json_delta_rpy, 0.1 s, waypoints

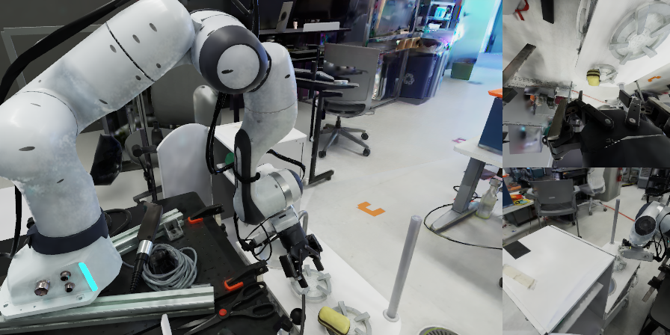R 534 -90 142, 21 -61 -77, 91 41 -8, 85. Camera 106 -598 836, 37 80 -47, 91 -42 0

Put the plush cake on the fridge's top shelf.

{"arm": {"position": {"x": 6.6, "y": 1.8, "z": -8.2}, "rotation": {"roll": -0.9, "pitch": 0.1, "yaw": -1.0}, "grip": 0.99}}
